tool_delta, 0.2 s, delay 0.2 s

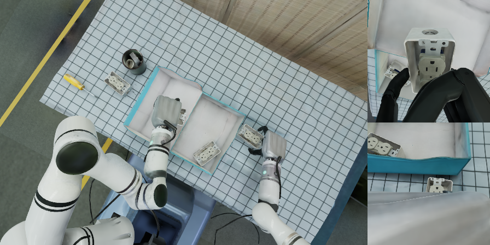R 279 799 -20, -50 84 23, 45 3 89, 76, tips -24 81 131, -36 143 142, -31 78 85, -43 79 67, -60 77 59. L -44 708 72, 22 98 -5, 19 0 98, 59, tips 13 86 129, 29 134 147, 30 81 88, 41 81 70, 55 84 57. Camera 905, 0 100 6, 100 0 0

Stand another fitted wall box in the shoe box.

R468513498486505514507t500500500i500499500 L407499545512500553454t500500500i500500500
